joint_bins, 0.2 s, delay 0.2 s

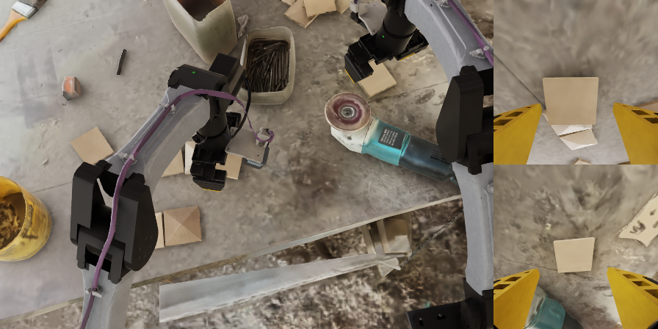R joints 2 142 133 -75 -5 -15, 504 -281 60, 11 8 -99, 30 -95 -5, 92. L joints -33 137 118 -74 0 79, 380 66 30, -6 3 -100, -93 36 6, 93. Camera -7 -7 849, 41 3 -91, -17 -98 -11

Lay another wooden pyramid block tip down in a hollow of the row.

128 128 128 128 128 128 254 128 128 128 128 128 128 255
